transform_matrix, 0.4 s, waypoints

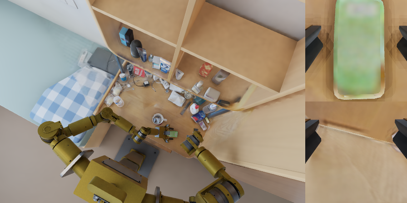R 384 -330 232, 5 -18 -98, 96 27 0, 67. L 364 -197 19, 22 -53 -82, -92 -39 0, 69. Camera 255 -60 1500, 19 9 -98, 45 -89 1
right matrix: -0.271 0.962 0.048 0.384 0.945 0.275 -0.175 -0.330 -0.181 -0.002 -0.983 0.232; gripper: 0.067
left matrix: 0.319 -0.921 0.225 0.364 -0.753 -0.390 -0.530 -0.197 0.576 0.000 -0.817 0.019; gripper: 0.069

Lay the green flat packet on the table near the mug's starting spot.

right gripper: 0.069
left matrix: 0.318 -0.921 0.225 0.365 -0.753 -0.390 -0.531 -0.197 0.576 0.000 -0.817 0.019; gripper: 0.036
